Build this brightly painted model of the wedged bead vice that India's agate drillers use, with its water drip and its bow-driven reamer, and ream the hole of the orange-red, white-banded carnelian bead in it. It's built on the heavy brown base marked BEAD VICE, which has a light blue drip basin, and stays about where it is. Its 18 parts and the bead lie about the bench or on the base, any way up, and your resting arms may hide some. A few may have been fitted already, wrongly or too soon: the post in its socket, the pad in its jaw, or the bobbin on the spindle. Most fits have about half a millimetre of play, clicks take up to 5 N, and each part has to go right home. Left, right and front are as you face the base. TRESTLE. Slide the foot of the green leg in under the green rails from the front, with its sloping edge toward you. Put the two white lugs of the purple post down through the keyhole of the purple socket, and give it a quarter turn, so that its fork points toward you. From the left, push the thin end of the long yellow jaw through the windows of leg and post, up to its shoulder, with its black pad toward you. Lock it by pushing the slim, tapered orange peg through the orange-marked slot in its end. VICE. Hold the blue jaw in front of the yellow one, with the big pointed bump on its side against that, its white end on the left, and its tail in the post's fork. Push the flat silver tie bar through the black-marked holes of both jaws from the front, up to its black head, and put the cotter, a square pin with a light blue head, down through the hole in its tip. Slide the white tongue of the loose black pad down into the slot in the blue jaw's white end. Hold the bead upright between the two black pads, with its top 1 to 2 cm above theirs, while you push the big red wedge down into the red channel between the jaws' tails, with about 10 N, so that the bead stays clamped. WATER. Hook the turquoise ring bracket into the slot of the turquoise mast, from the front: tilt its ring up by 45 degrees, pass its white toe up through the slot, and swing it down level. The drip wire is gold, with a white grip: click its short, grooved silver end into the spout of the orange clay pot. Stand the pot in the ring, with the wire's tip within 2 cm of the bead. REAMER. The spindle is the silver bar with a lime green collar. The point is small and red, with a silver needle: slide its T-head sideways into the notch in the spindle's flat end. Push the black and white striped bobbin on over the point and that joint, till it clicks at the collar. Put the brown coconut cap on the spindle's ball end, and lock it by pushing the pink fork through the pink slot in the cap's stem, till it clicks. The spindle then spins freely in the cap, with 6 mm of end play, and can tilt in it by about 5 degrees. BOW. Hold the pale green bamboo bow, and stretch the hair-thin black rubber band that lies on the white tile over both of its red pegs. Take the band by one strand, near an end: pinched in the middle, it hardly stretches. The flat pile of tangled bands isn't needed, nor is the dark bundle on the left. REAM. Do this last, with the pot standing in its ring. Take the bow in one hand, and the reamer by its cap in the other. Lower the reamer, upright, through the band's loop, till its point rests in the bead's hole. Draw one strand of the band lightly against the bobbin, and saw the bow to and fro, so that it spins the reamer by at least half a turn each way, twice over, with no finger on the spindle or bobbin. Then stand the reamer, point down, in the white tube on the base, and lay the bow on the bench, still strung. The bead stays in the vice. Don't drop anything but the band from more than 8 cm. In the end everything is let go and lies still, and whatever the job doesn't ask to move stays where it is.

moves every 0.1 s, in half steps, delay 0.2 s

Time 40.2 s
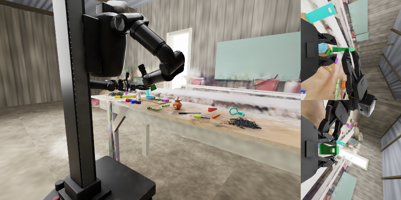C510 R499517587508505600590457494040e525490444 L498532589599508506505519402038e363509538

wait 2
L511498502
L521496504502500498500
L525498505
L523500502
L518500501e506498521
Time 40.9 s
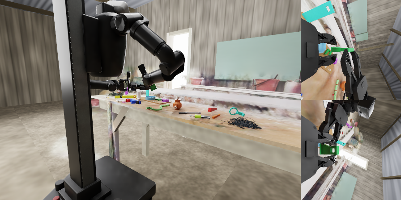C510 R499517587508505600590457494040e525490444 L500532589600507506505519402038e365510539

L510500500e498496523
L508504499
L510504500
L512502500
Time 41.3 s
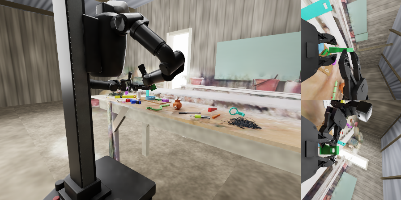C510 R499517587508505600590457494040e525490444 L503532590600506506505519402038e367510542

L512502500
L510502500
L506502501e499498514
Le496496513
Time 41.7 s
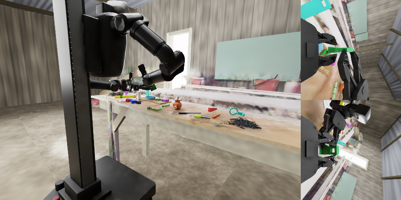C510 R499517587508505600590457494040e525490444 L505532590600506506505519402038e368510543

L500504498
hold
hold
hold
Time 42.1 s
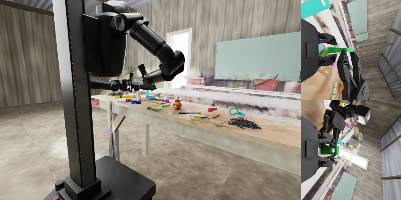C510 R499517587508505600590457494040e525490444 L506532590600506506505519402038e368510544

L500502500502500502468
L500502500502500502468
L500498500500500500477
L500498500500500500491
L500498500500500500491
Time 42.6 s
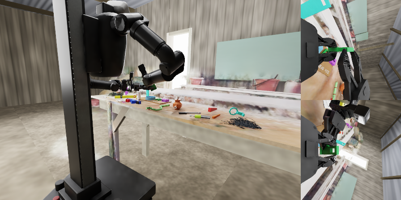C510 R499517587508505600590457494040e525490444 L506533590600507506505520402016e368510544

L500498500500500500491
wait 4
R500500500500500500521
R500500500500500500521
R500500500500500500518
